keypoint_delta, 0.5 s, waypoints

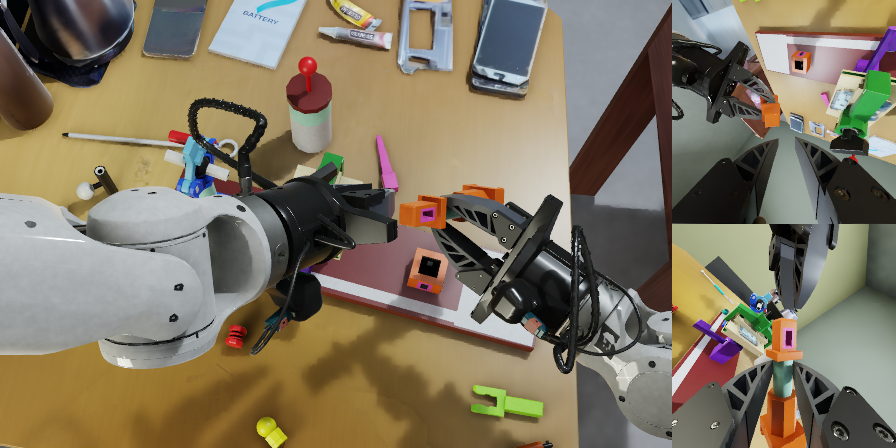R 112 652 303, -75 8 66, 36 -79 50, 21. L 36 597 294, 60 61 52, -80 48 36, 30. Camera 834, 0 91 41, 100 0 0

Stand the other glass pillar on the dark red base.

R523466460532525523500552493 L500500500496502501503498498
